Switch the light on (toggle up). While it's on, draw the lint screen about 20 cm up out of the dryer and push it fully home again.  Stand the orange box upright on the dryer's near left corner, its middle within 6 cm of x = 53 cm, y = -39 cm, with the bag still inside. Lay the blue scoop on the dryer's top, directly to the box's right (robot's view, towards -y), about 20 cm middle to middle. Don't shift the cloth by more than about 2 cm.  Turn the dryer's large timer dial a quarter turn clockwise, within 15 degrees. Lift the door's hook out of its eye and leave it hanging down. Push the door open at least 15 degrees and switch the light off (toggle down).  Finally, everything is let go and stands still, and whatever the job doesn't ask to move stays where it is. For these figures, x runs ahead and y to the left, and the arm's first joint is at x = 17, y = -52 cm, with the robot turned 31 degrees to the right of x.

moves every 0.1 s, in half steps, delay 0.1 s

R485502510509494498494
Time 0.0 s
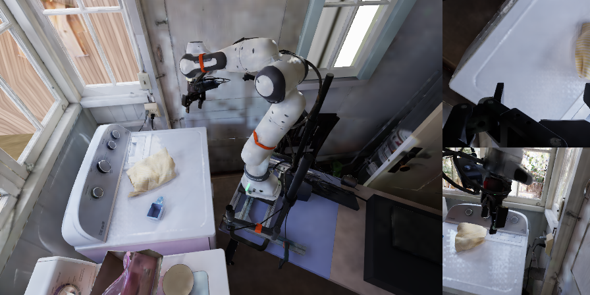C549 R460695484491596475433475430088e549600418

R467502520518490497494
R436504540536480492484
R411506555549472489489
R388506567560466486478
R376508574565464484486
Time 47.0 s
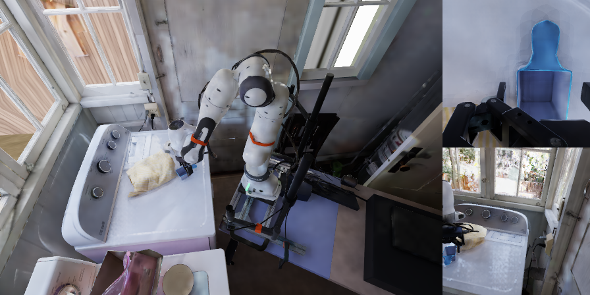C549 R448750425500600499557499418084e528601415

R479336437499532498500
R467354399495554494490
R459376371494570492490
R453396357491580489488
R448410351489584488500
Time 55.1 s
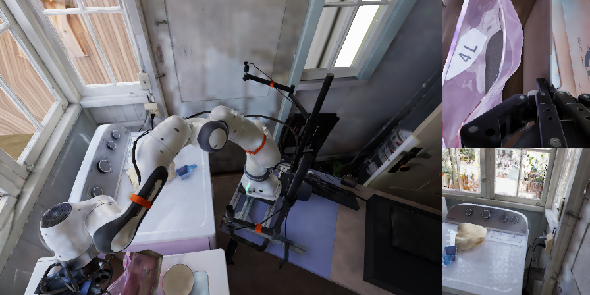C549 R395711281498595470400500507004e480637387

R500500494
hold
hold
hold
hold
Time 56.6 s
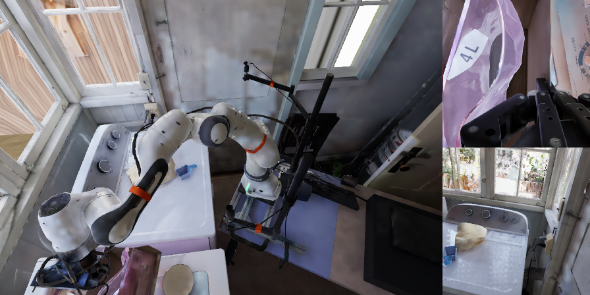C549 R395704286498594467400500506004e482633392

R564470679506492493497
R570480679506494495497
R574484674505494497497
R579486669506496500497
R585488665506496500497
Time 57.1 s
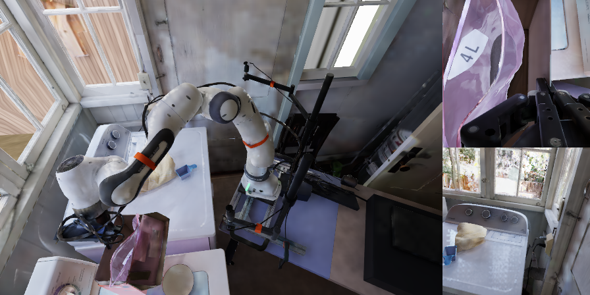C549 R401700313505594467400505500004e492618407

R592490661506496502497
R597492658506496502497
R605494654507498504497
R610496651507498504497
R617496647507498504497
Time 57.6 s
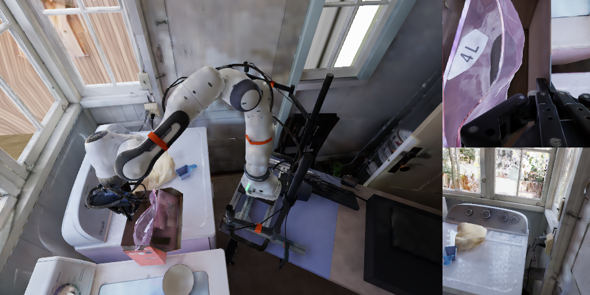C549 R414700337509594466400507495004e512606411

R622496644509498505497
R625496643507500504497
R625494641507500504497
R619498633505500504497
R611500625503498503497
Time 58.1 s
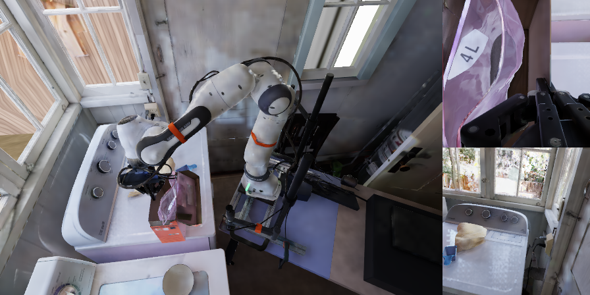C549 R431703360509594468401506492004e535601405

R583516600
R559530576
R538534547
R523532528
R513524519
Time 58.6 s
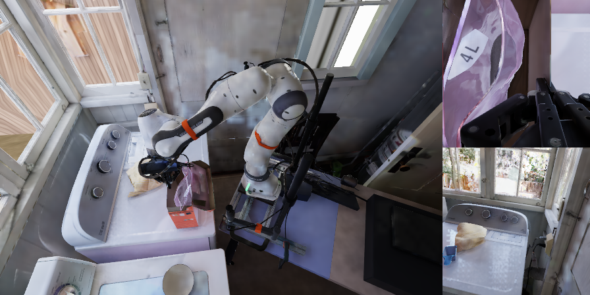C549 R442709374509595471401506490004e547601402

R507518511
R504508507
R505506506
R507504506
R507504504
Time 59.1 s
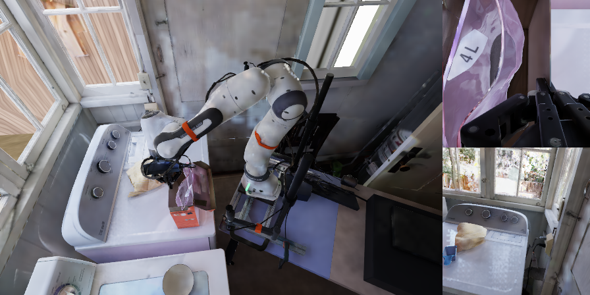C549 R442712375508595470401506490004e547601402

R507504504500504500534
R509502505500502500534
R508502507502502501531
R504498507502500501522
R503496505501500502513
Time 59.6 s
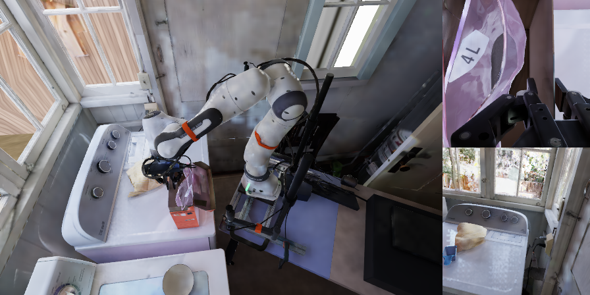C549 R443713376508595469401506492029e547601402

R499494502501500502505
R500496500
hold
hold
hold
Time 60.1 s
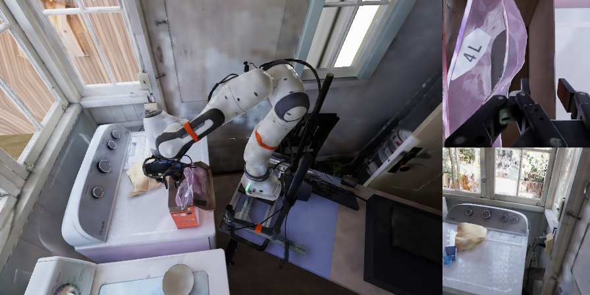C549 R443712376507595470400505492038e549601401

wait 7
R498478508
R496456513
R492412535502496499500
R490374553504492499500
R483372599518470503500
R477386635529450507500
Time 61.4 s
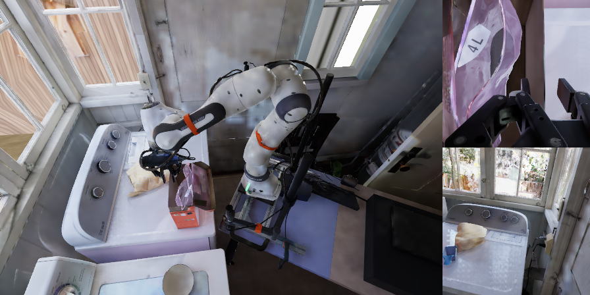C549 R441702381506595471401503490038e551601400

R475410662539434507494
R472430671544426507494
R471440677546424505494
R469446676547422503500
R468452678545426497500
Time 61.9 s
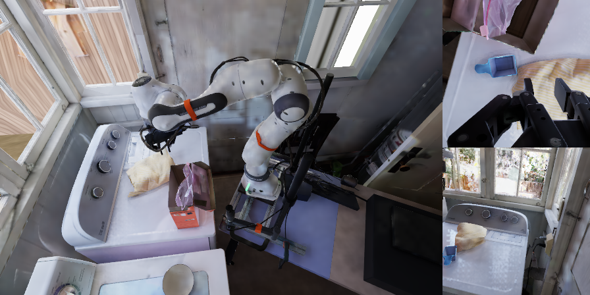C549 R435687410504600499413503451030e551601401

R465456682543428494500
R462464685542432492500
R460470686543434488500
R462478687542438483495
R462482687542440479495
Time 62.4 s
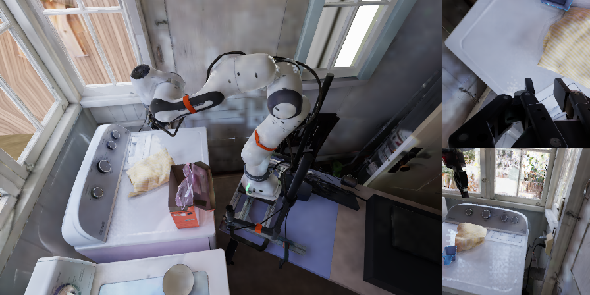C549 R430680444501596529443524422029e548600403

R463486689540444476500
R462486691540444476500
R462486691540446476500
R462486691542446477500
R461486689543446475500
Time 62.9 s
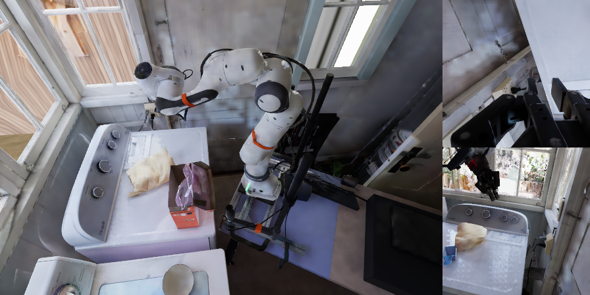C549 R426678479498585553477551417024e540600409

R462488687543446475500
R455494687542448477500
R451498686541450481500
R445510686541452483500
R437518684539454487500
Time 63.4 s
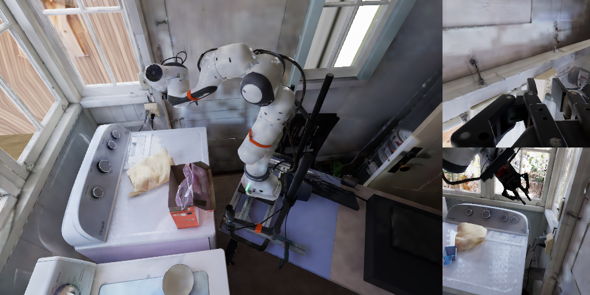C549 R420676513487568572510573432024e533600419

R431526676538458490500
R427532668535464494500
R430532644530470498500
R432528626525474501500
R443520596520480502500
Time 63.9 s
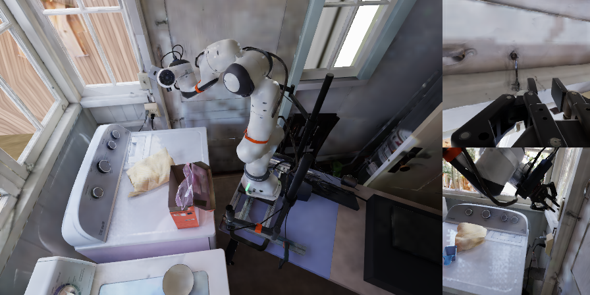C549 R413680543472552581529584455024e522604435

R451514573516486503500
R463506547510490503500
R471502527507494504500
R480500517505496504500
R486500511
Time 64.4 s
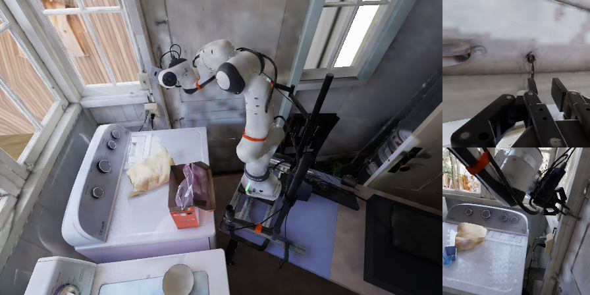C549 R407683553467547582532587463024e516609443

R489500509
R489502509
R491504508
R494504507
R495502503
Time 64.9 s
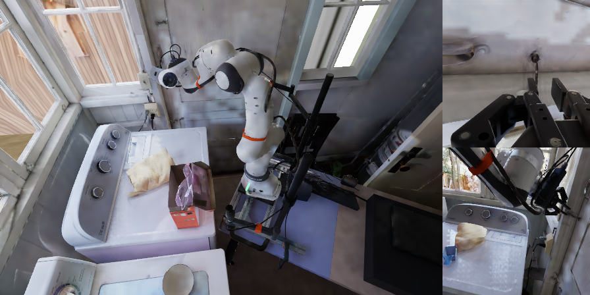C549 R406683554465545582531588465024e516610444

hold
hold
hold
hold
hold
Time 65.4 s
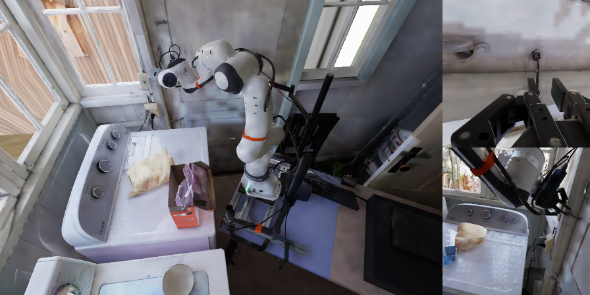C549 R405683554465545582531588465024e515610445

hold
R494508515
R485518531
R478526546
R474532553
R473530548
R475524543
R478516533
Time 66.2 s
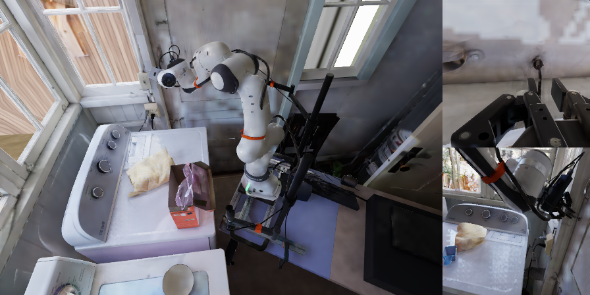C549 R403687561466545583531588465024e511614449

R483512528
R488506519
R494504513
R496502507
R498500506
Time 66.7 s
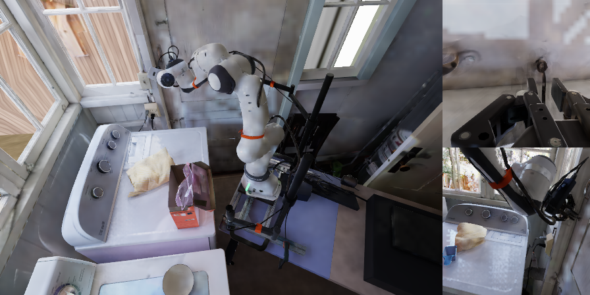C549 R401689564466545583530588465024e509617453

R499502504499498498476
R501502504499498498476
R501502504499498498480
R501502504499500498489
R501502502499500498495
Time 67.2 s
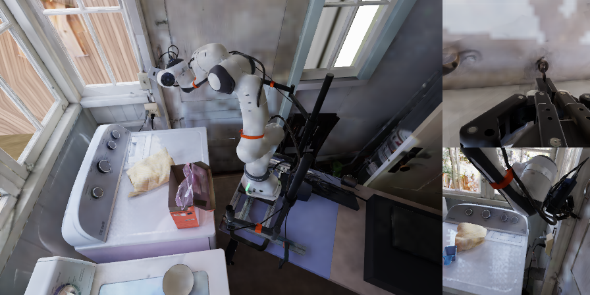C549 R401688564465545582531588465005e509617453

R501502502498502499495
R501502502498502499495
hold
hold
hold
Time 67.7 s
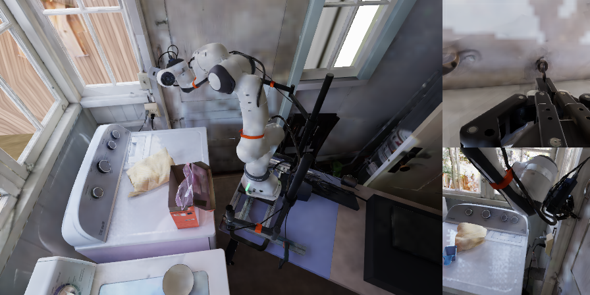C549 R401689564465546582532588464005e509617453

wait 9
R501496502507502496496
R503494503514502489496
R505490504524504482496
R505486504534504477496
R505482504540506472496
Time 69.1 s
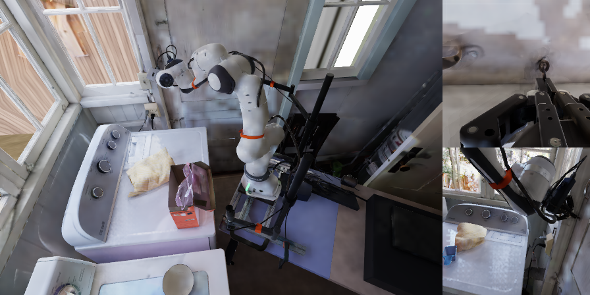C549 R401688564468543584536588469005e508617453

R508480502541506473496
R506480502540504472496
R506480502537502473496
R506482502532504478496
R506484500527504481496
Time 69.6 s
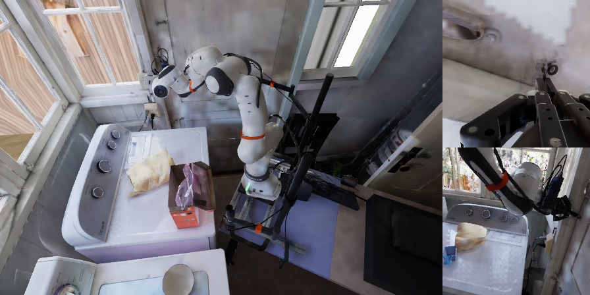C549 R401686565477529593551585486005e505617450

R508486500519510487496
R511488499513516491496
R513490498507528498496
R514492496502538501496
R516496494496546507496
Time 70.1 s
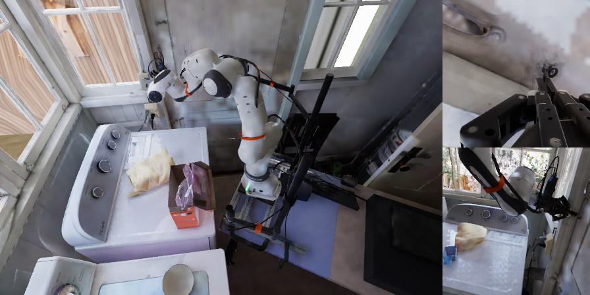C549 R402686564488523597553584486005e502619449

R514498494490550512496
R512502493484546520496
R509504497479540529496
R507508498479528536496
R504508499479522542496
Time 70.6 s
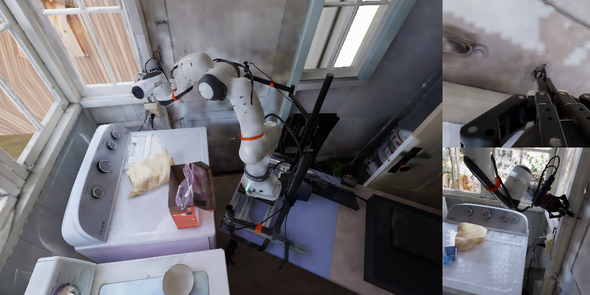C549 R404687562512534593533587464005e496623449

R502508501484514539496
R499506502487508536496
R499504504493502525496
R499502504497498518496
R501500504500498513517
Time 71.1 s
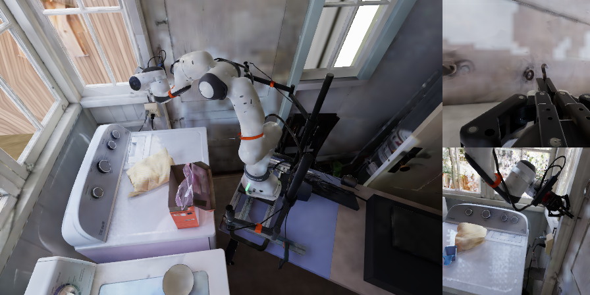C549 R404689562513545588514587453005e497623451

R501498504501498511517
R501498504502498509515
R499496498502496509506
R496494493503496505500
R497494489
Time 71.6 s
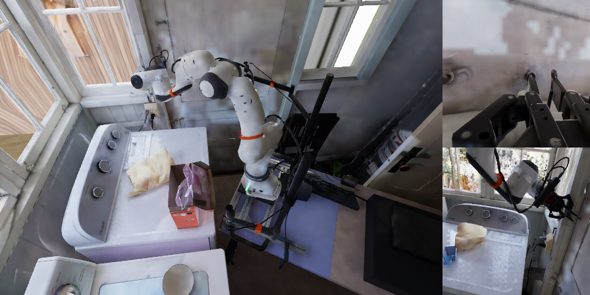C549 R404689563511547588511587452022e498623452

R501492490
R505490491
R504490493
R506492495
R504494499
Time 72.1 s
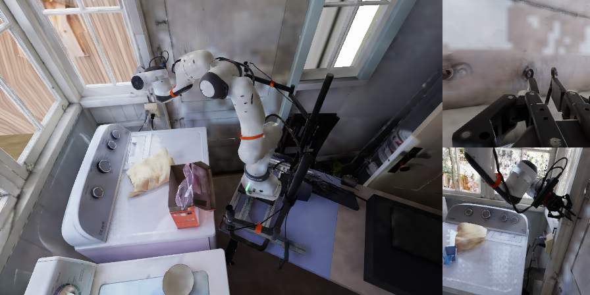C549 R404689562509546588511588453022e498623451

hold
hold
hold
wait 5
R494494484
R494484465
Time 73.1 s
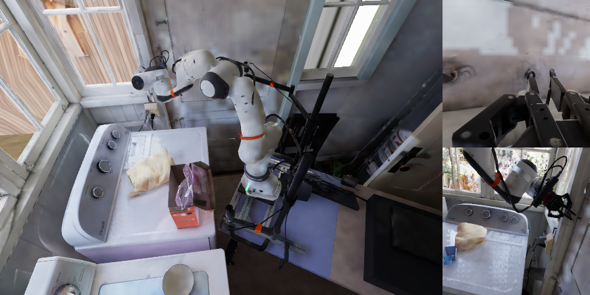C549 R404688562510545589511588454022e499621450

R521472450499500504495
R554462439500502508495
R606466460499500512489
R645474482497498516492
R673486507497496516488
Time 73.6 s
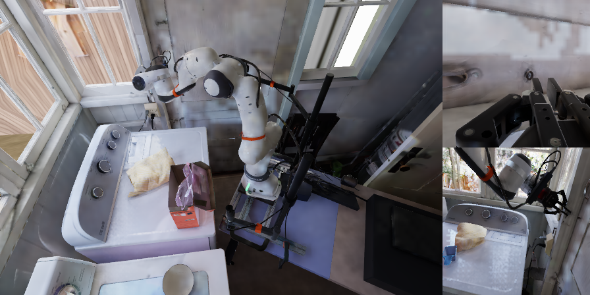C549 R408684556507545589507589454011e504616445

R686494519495496515493
R669500527496498513494
R645502530497498510500
R609500532
R584500535
